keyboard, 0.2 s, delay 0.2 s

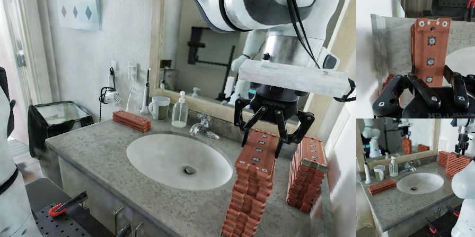R 197 191 345, 0 100 -2, -86 1 51, 61. Camera 401, 4 38 92, 99 -11 0

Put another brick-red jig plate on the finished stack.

> x40
